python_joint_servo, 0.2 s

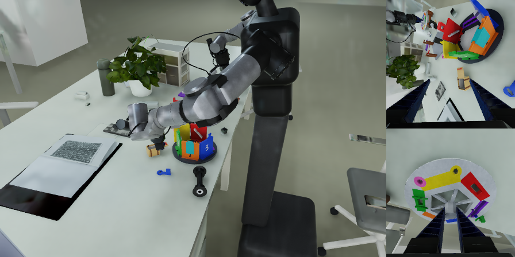R joints -41 -74 63 -55 -86 69 -128, 237 -593 51, -22 -13 -97, 51 -86 0, 28. L joints -41 68 -54 -70 141 63 -95, 380 215 148, 1 -79 -61, -37 56 -74, 102. Camera -52 1177 834, 25 -80 -54, -96 -29 0
right.servo_j([-0.713, -1.290, 1.093, -0.962, -1.507, 1.200, -2.230])
right.gripper.move(0.028)
left.servo_j([-0.721, 1.193, -0.936, -1.219, 2.454, 1.102, -1.653])
left.gripper.move(0.102)

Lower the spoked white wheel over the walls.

right.servo_j([-0.713, -1.303, 1.090, -0.979, -1.511, 1.204, -2.225])
right.gripper.move(0.013)
left.gripper.move(0.103)
